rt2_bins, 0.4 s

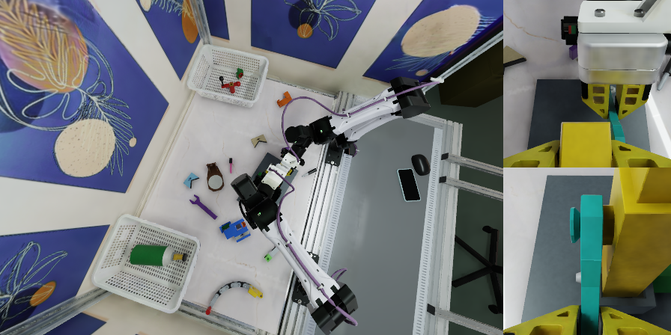R 220 -72 90, 21 78 -59, 97 -26 0, 8. L 257 -28 178, -17 -73 -66, -97 23 0, 22. Camera 293 115 847, 8 -22 -97, -95 -31 -1

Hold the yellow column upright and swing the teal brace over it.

0 128 130 126 118 131 128 255 128 128 128 127 128 128 255
